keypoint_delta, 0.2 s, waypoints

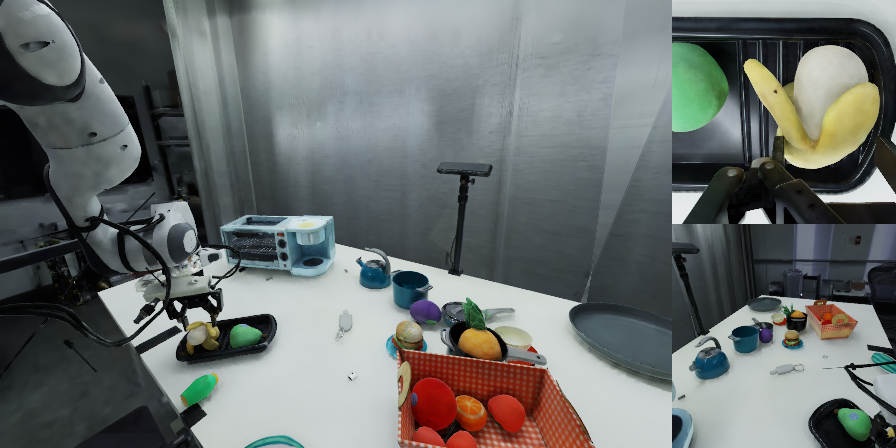R -398 453 632, 0 100 2, -98 0 -17, 68. Camera 515, -2 29 96, 100 7 0

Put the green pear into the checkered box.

R500441499504501497495499496
